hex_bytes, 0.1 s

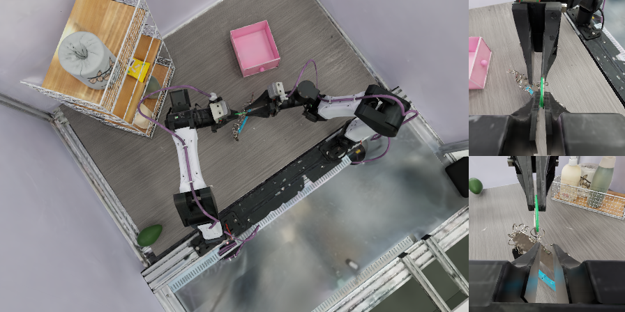R 47 1023 275, -98 -3 -21, -21 1 98, 19. L -1 979 250, 93 25 26, 27 -2 -96, 3. Camera 1181, 0 99 11, 100 0 0

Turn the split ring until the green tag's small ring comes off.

8097FB7FB7F7809804FFF7F47F67F98057FC80DFFF
